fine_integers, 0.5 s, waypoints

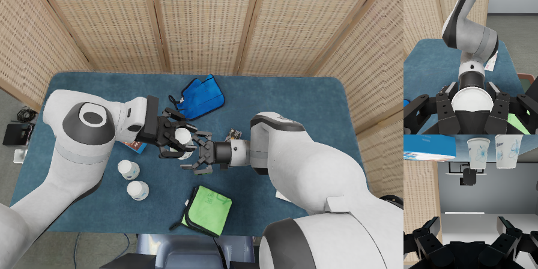R 452 61 175, -8 100 0, -100 -8 -1, 85. L 456 30 306, 5 -85 -52, -100 -7 2, 46. Camera 251 -3 873, 36 1 -93, 8 -100 2
45201,6136,17471,-12672,11674,12597,8474,45636,3015,30602,16685,-15362,9171,4572

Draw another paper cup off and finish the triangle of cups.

45192,6134,17465,-12666,11686,12606,8465,45943,2576,28033,16526,-15272,9538,4600
